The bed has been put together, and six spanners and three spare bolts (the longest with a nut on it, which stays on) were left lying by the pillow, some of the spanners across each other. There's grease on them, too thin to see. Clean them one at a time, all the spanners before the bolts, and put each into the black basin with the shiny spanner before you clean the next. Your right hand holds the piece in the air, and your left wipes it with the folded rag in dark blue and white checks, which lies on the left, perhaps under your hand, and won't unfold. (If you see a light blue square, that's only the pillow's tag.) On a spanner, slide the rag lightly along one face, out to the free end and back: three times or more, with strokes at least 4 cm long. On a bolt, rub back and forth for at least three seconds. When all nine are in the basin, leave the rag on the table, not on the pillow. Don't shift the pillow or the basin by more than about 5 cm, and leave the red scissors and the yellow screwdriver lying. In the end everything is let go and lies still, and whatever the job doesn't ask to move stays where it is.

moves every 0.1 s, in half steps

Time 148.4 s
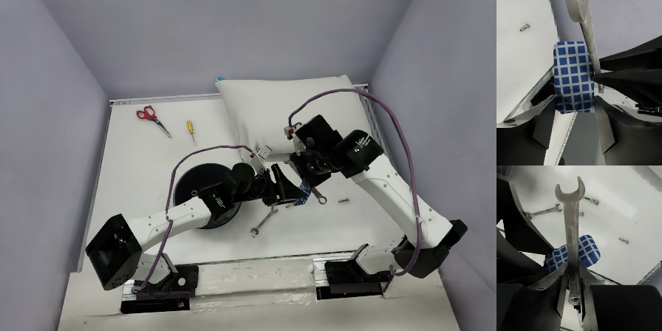C562 R538679335479592533583499556014 L533687328592528529532406488051

L451466571504476495490
R502502499 L451466573504476495490
R506504493 L447464578506474495490
R506504493 L446468576504474495490
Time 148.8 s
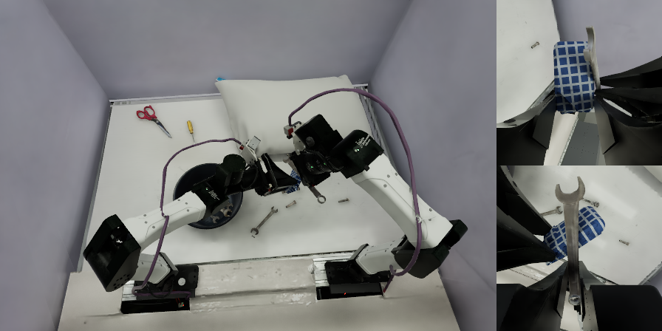C562 R537679335478592534583499556014 L527686338588527538533406491051

R506504493 L451474567503476497490
R506502495 L453472559503478497490
R503502497 L461472547504482495490
L482472518504490495490
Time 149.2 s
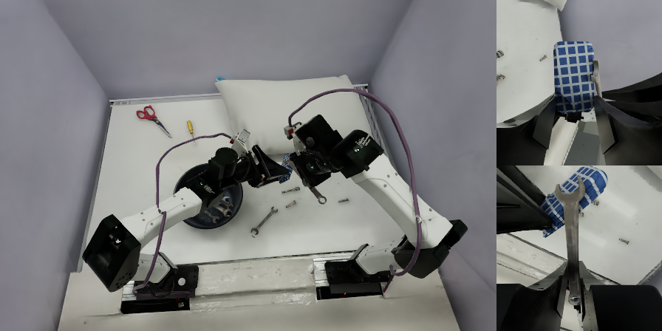C562 R538679335479592533583499556014 L522686345585528545534406493051

L499472496504498495490
L522472463504508495490
L534472441504514495490
L545470426504520493490
